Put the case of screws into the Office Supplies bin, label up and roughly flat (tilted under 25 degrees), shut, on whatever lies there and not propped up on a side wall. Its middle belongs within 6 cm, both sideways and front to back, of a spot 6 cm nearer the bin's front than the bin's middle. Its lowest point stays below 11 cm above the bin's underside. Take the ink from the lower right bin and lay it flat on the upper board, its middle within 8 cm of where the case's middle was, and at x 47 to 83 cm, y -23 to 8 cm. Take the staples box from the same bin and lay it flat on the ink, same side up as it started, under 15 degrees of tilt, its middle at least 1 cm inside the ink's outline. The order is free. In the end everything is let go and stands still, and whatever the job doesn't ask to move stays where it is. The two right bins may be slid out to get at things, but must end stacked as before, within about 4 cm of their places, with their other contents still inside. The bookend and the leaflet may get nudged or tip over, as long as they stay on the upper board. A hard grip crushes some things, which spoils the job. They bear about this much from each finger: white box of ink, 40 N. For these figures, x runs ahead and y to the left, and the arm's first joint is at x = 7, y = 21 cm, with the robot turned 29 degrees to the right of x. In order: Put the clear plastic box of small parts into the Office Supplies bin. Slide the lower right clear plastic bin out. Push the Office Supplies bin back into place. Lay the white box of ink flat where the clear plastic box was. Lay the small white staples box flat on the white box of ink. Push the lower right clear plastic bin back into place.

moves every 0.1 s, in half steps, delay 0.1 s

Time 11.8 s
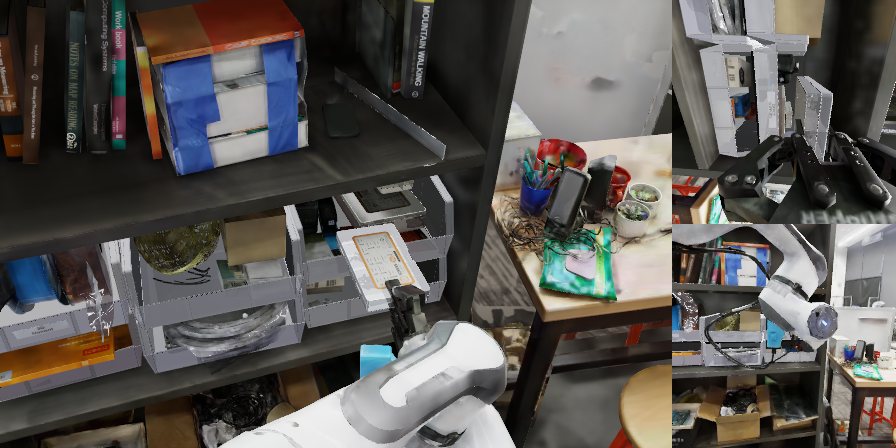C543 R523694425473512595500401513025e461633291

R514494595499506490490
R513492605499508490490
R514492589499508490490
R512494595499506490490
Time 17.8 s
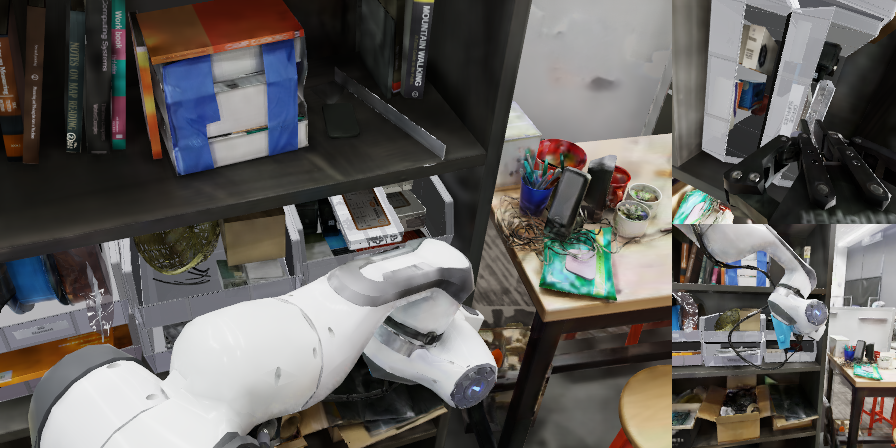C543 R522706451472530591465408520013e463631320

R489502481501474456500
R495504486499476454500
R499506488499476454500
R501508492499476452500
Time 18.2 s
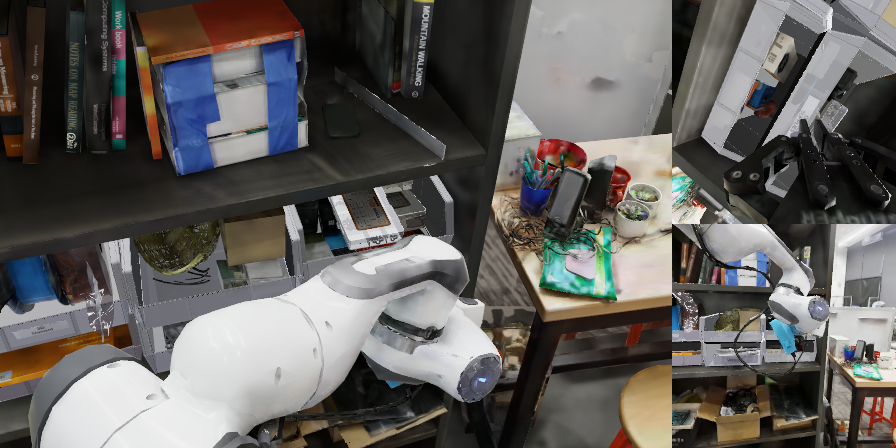C543 R521710449470537588446418516013e463631321

R500508494497476452500
R500510496497478452500
R500508496497478452500
R500508496497478452500
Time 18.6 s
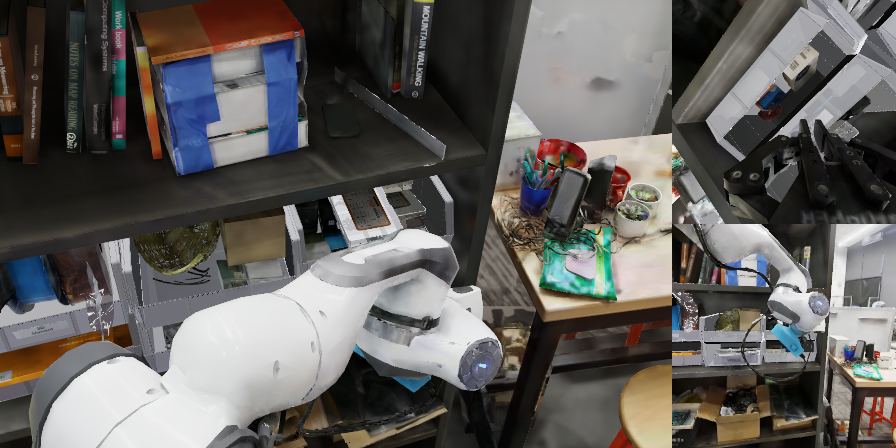C543 R521715449471548583424436510013e462632322

R500508494497476452500
R500510496497476452500
R498510498497476452500
R498512502497476452500
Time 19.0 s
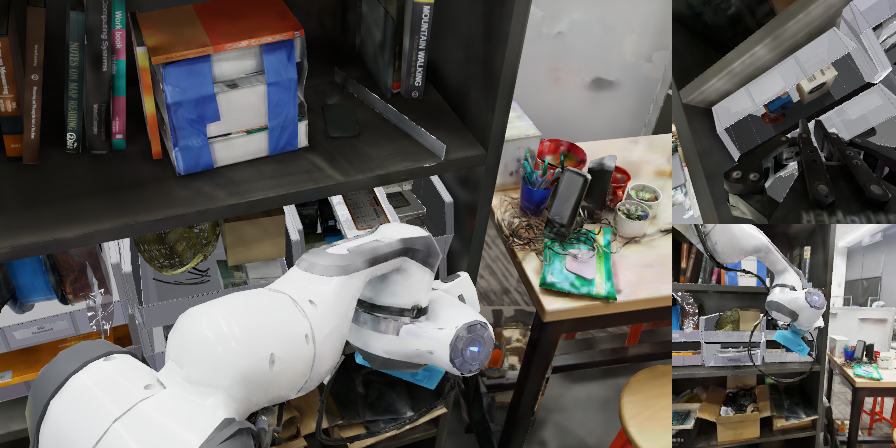C543 R521719448473556579411454502013e462632323

R496514506497476452500
R491520513499476454500
R489522519499476454500
R486524529498476462500
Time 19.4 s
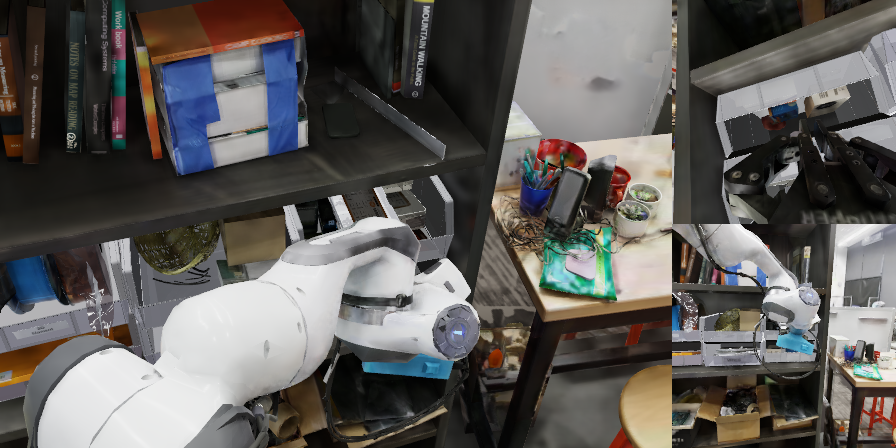C543 R521724450479563575403477492013e461632326

R486520535498480470500
R490512537499484478500
R498498532501490484500
R500492532503492488500
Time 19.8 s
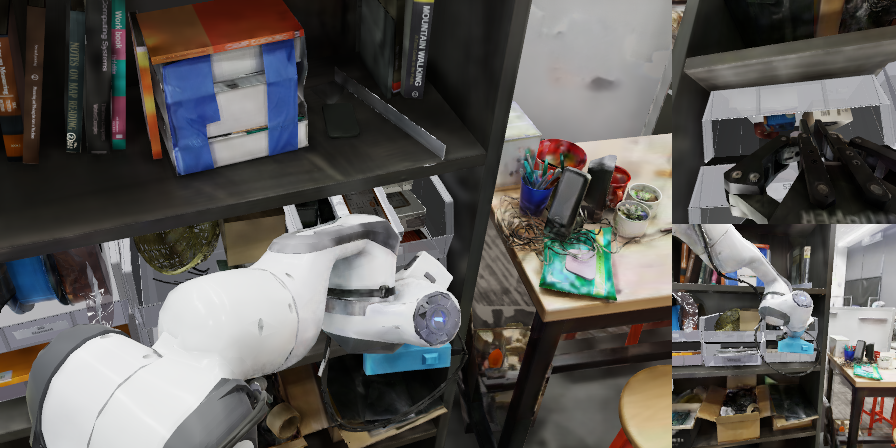C543 R518730454481568571402492482013e460633331

R500486528505494492500
R500484528505496492500
R498484528506496494500
R496484528506496494500
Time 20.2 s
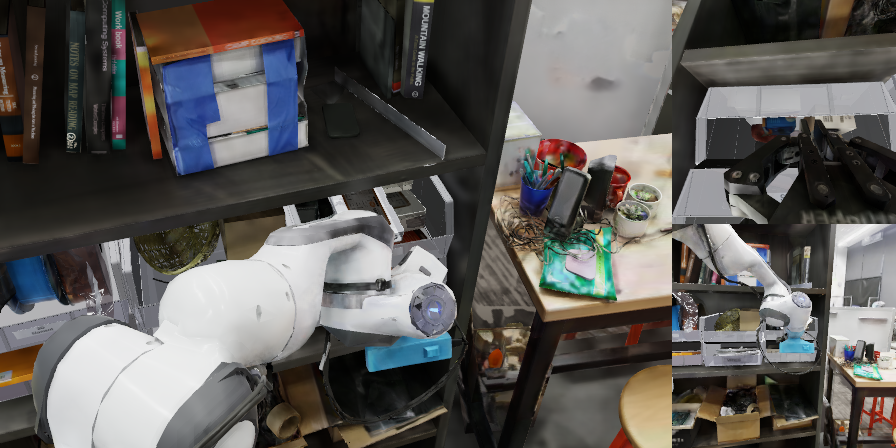C543 R518732456482569570403497478013e460634335

R496484528506496494500
R496484528504498496500
R496480524
R499478518
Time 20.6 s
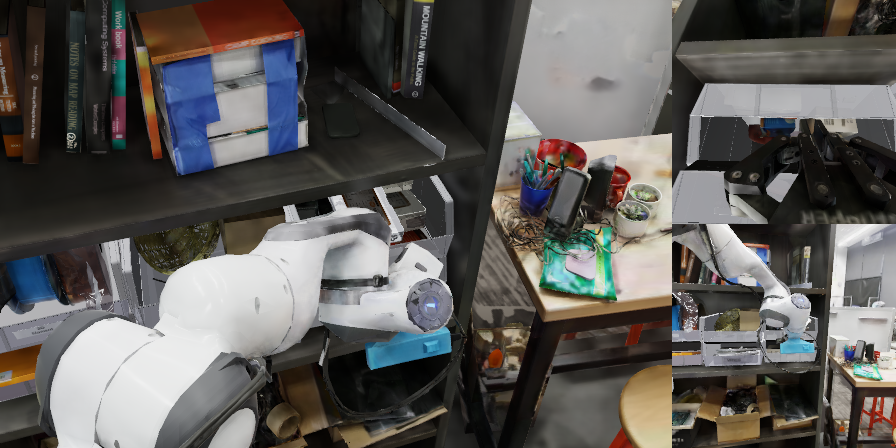C543 R517734459482570569403499475013e459635337

R499476514506502500500
R501474512506502500500
R499472510508502501500
R499472510508502501500
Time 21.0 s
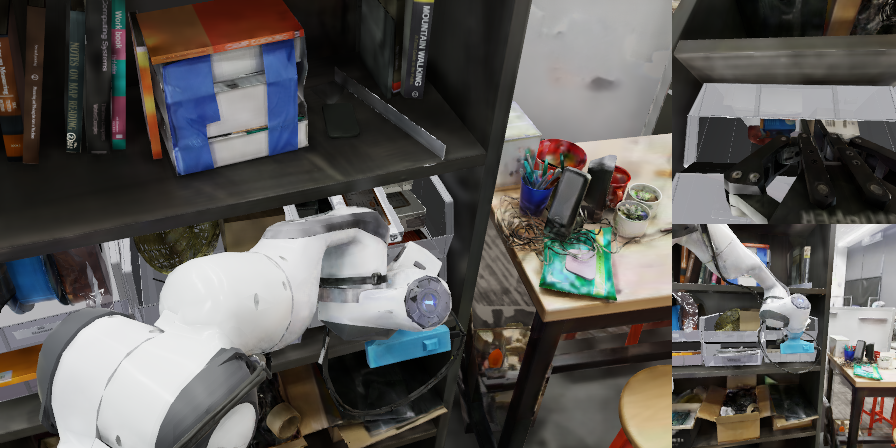C543 R517734459482571569403500475013e459635338

R497474508506502502500
R498480504
R498484498
R498490496
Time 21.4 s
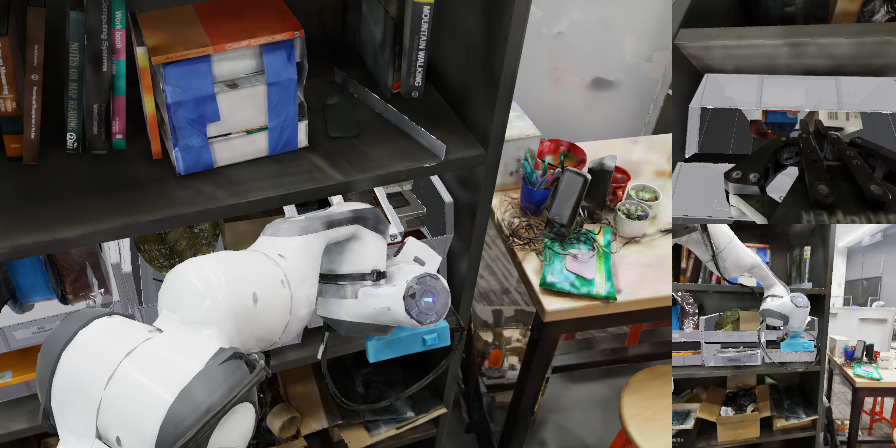C543 R518732461483569570403501476013e459635338

R498494494
R496498494
R494502496
R492504495
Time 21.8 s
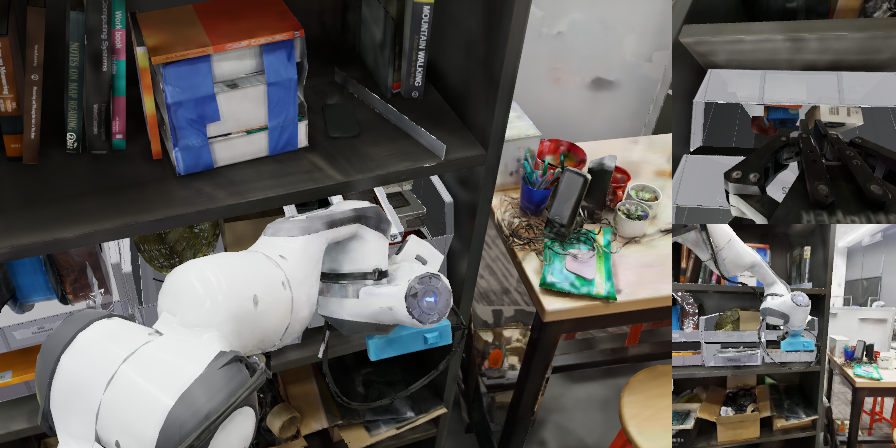C543 R518730461483568571403501476013e459635337

R492506495
R494504496
R496502496
hold
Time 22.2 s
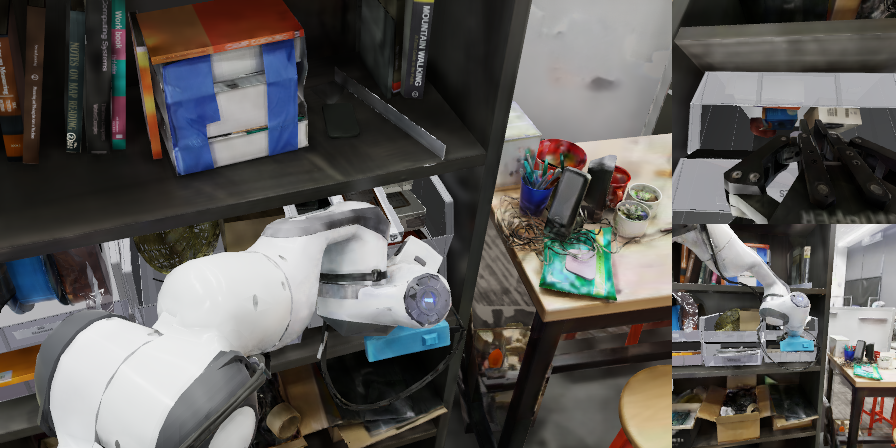C543 R517731461483568571403500476013e459635337

hold
hold
hold
hold
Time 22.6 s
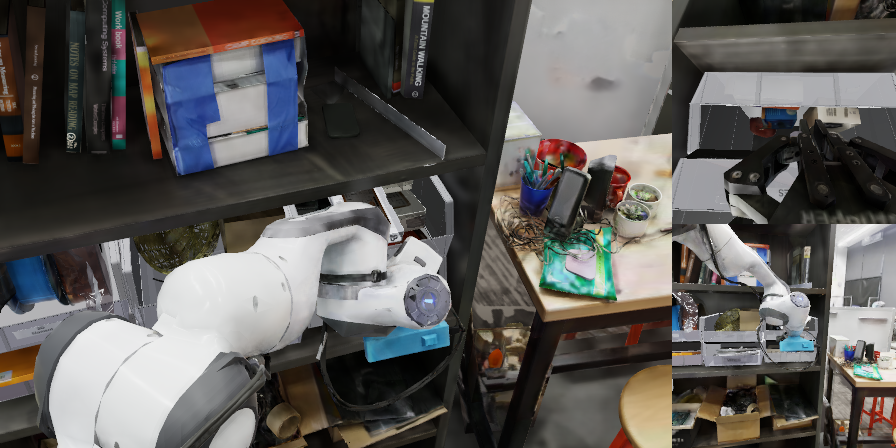C543 R517731461482568571403500476013e459634337

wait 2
R501512512
R500520524
R502530532500502500500
R503540540
R510536539
R514536539
